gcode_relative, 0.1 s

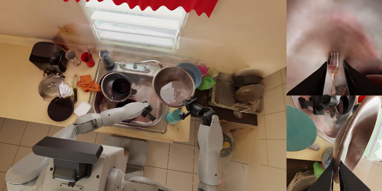R 467 -425 369, 52 50 -70, 55 43 72, 9. L 428 -186 14, -2 -1 -100, -75 66 1, 42. Camera 198 -197 1304, 28 4 -96, 14 -99 0

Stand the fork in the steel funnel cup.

T1 G91 G1 X0.0 Y0.0 Z0.0 A0.0 B0.0 C0.0 S0.0
T2 G91 G1 X0.7 Y-0.1 Z0.1 A0.0 B0.0 C0.0 S43.2
